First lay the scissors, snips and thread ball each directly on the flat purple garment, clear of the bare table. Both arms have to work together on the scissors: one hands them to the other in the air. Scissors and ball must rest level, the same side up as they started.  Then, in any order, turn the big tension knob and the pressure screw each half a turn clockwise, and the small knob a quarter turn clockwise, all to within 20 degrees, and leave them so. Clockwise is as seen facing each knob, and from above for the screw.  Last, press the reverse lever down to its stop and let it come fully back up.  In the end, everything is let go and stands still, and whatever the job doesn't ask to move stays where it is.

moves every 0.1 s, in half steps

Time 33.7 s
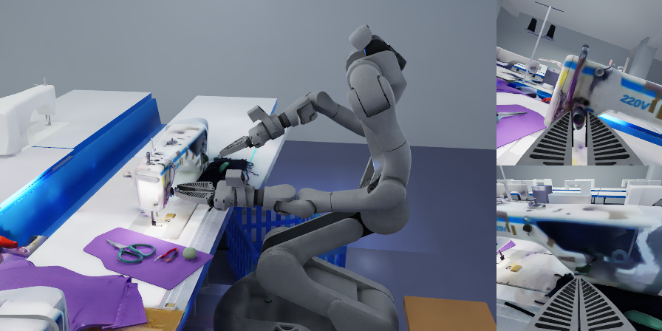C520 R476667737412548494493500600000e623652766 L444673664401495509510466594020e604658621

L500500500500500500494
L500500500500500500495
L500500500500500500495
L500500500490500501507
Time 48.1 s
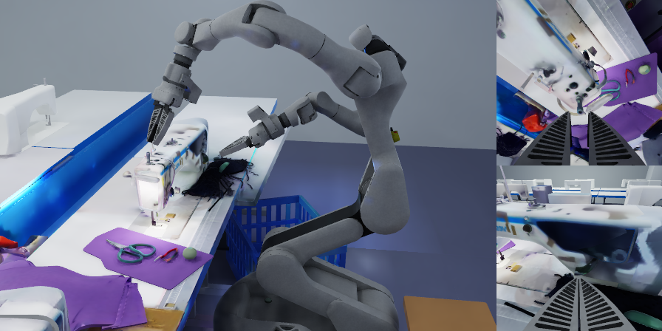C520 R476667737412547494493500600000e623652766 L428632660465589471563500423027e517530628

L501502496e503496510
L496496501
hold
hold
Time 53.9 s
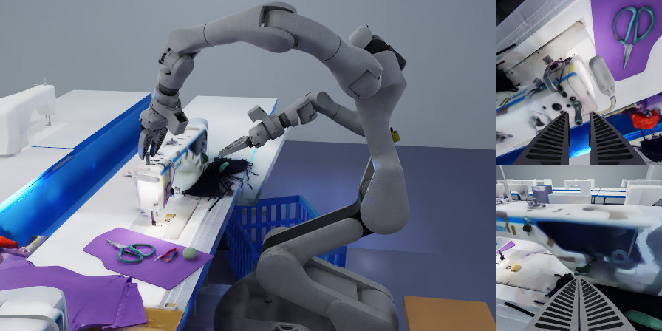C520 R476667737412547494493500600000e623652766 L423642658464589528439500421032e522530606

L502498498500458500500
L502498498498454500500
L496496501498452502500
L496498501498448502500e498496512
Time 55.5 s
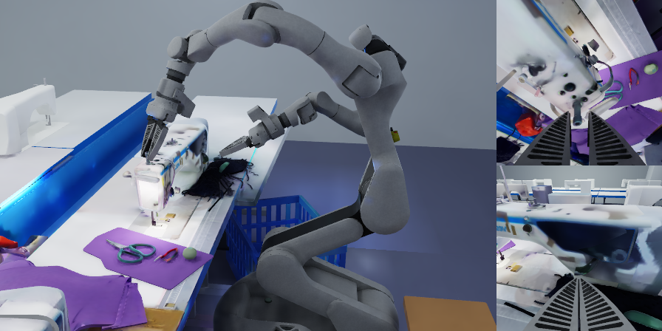C520 R476667737412547494493500600000e623652766 L423642656466589470564499423026e516532635

L500496502500500500492
L502498500500500500492
L502498500500500500492
L502498500500500500492
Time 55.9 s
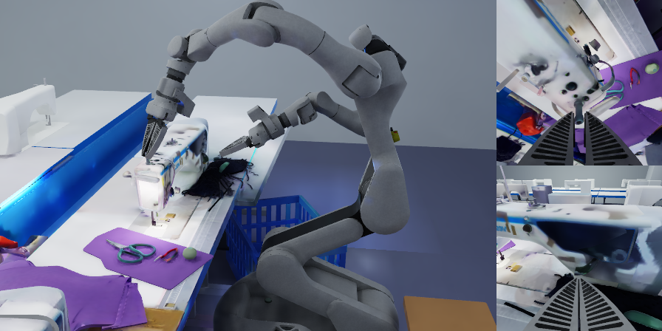C520 R476667737412547494493500600000e623652766 L422642656465589471564500423015e516532635

L502500500500500500494
L502500498500500500494
L502500498500500500495
L502500498500498500495
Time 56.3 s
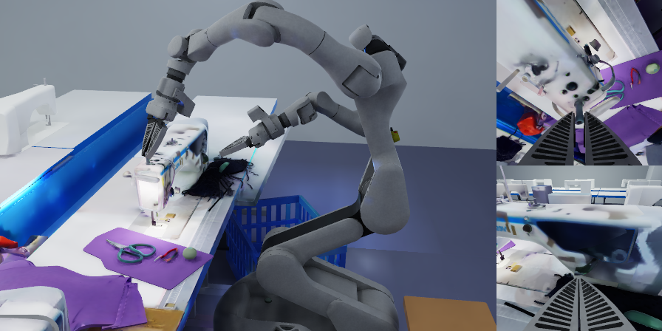C520 R476667737412547494493500600000e623652766 L422642657465589471564500423014e516531634

L502500500500506500506
L502500500500512500500
L502500500500520498500
L502500500500524498500e515478492
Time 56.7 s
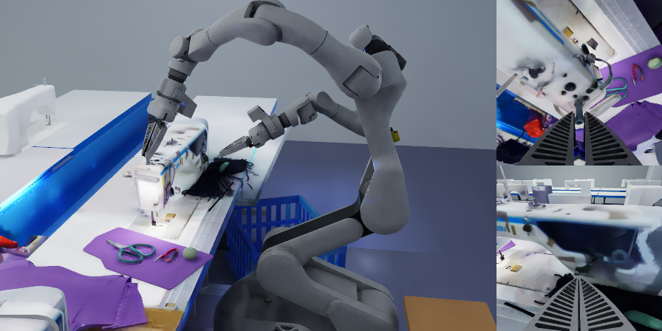C520 R476667737412547494493500600000e623652766 L422642657462589475556500417014e517530631

L502500500500532500500e520474483
L500498502498540500500
L502500502500546500500
L502500502500552500500
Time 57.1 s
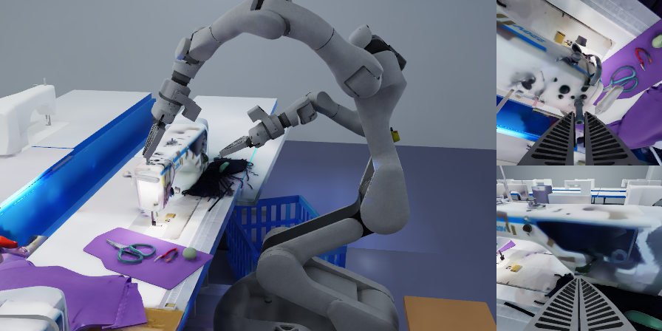C520 R476667737412547494493500600000e623652766 L422642657456589486528499404014e521526625

L502500502502556500500
L502500502502556498500
L502500502502554498500
L502500502502554498500e501514447
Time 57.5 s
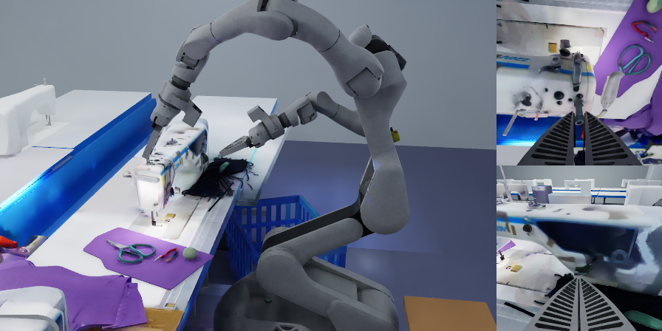C520 R476667737412547494493500600000e623652766 L422642658454589505487499401014e523525616

L502500502502556498500e499518448
L504502501502554498500
L504500501502552498500
L502500502502552498500
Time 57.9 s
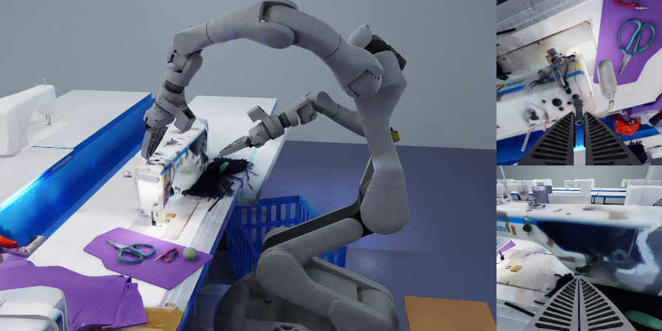C520 R476667737412547494493500600000e623652766 L422642658460589522449498414014e522528608

L502500502502546498500
L502500502502540500500
L502500502502532500500
L502500502502524498500
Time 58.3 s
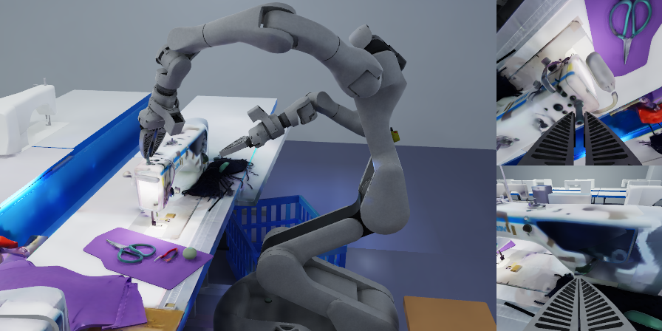C520 R476667737412547494493500600000e623652766 L423642659468589532427499431014e521530607

L502500502502520498500
L502500502502518500500e493510495
L500500500500510500500
hold
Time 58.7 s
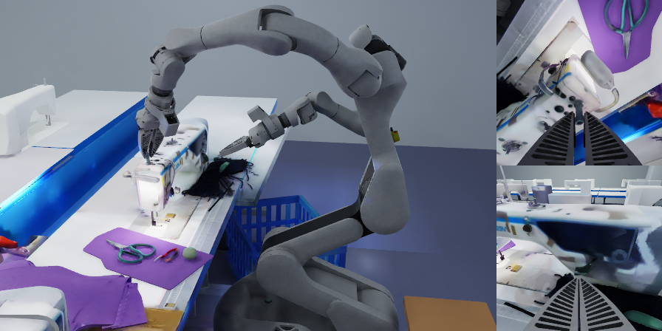C520 R476667737412547494493500600000e623652766 L423642659472589535421499439014e520532607

hold
hold
hold
L500500500500500500518
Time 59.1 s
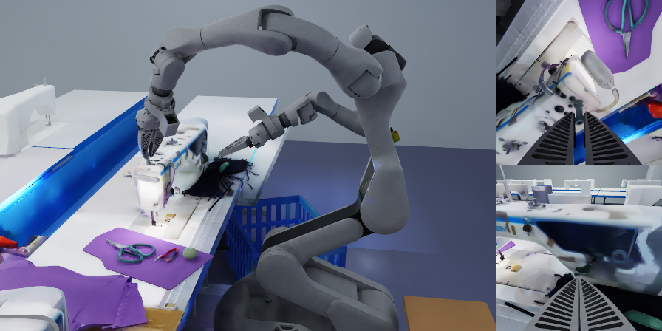C520 R476667737412547494493500600000e622652766 L423642659472589536421499439017e520532607

L502500500500500500518
R484500498 L502486498500500500512
R469502496 L502474498
R451504495 L501456496
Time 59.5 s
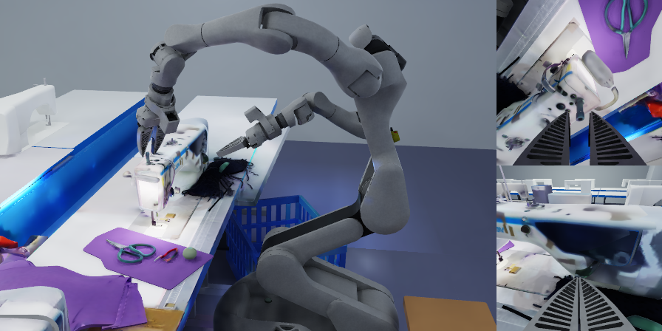C520 R472668737412548494493500600000e618654766 L423639658472589536421500439030e521530607

R441502496 L501444494
R445504497 L505436489
R453508498 L510432485
R474514502 L508444485
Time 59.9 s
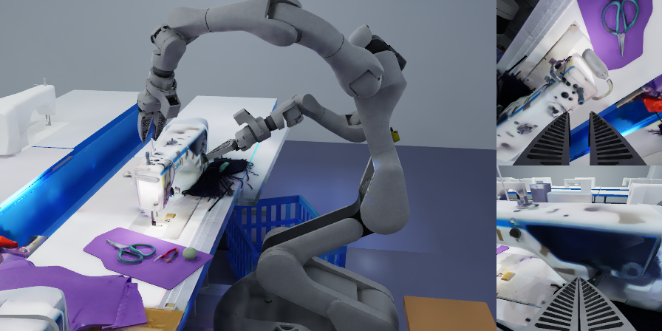C520 R463670736412548494493500600000e609656765 L425627657472589536421500439030e525526607

R488518504 L504458485
R499522506 L503478490
R503524510 L499492496
R506526511
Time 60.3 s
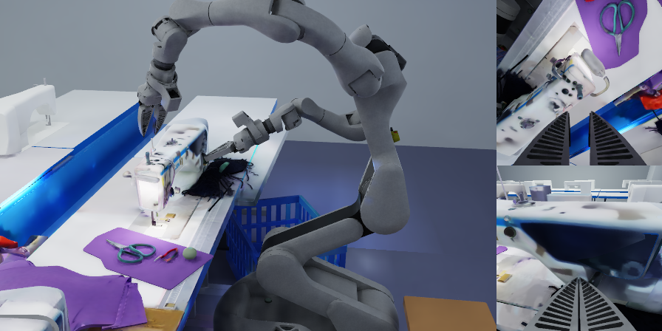C520 R461672737412546494493501600000e611655766 L426623656472589536421499439030e527524606

R506526513
R503520510
R503514508
R503512508
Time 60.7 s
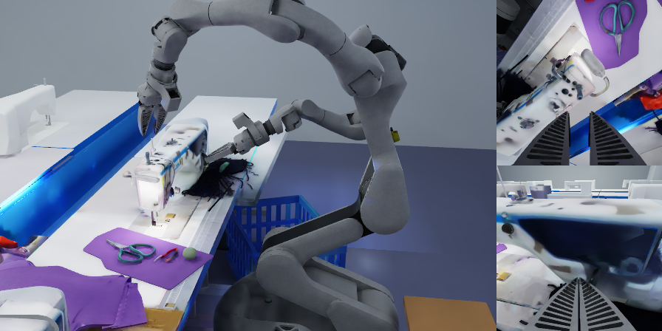C520 R462673738412546493493501600000e612655767 L426623655472589536421499439030e527524606

R503512508
R503514508
R503514508
R503512508
R503512508
R503514508
R503514508
R503512508
R503512508
R503514508
R502504502
R501494494
R503484492
R503472490
